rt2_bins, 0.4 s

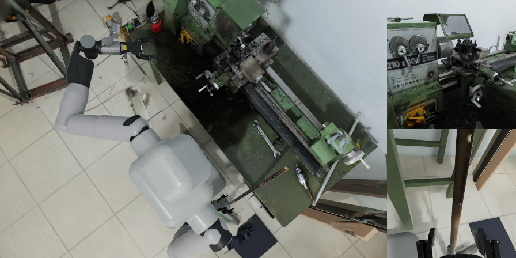R 125 -292 -274, 73 -31 -60, -25 -95 19, 70. L 259 521 246, 82 -50 -28, -52 -85 1, 70. Camera 64 -27 1329, 11 13 -99, 79 -62 0

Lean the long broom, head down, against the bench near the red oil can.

0 154 116 106 127 126 128 80 128 128 128 128 128 128 0
